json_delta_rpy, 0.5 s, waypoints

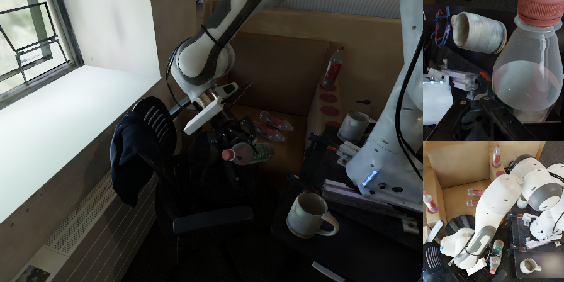R 315 204 103, -78 6 -62, 61 24 -75, 62. Camera 119 683 588, 43 -63 -65, -82 -57 1

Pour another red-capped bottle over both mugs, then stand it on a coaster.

{"arm": {"position": {"x": -134.0, "y": -25.9, "z": 38.9}, "rotation": {"roll": -37.9, "pitch": -3.6, "yaw": 46.0}, "grip": 0.25}}
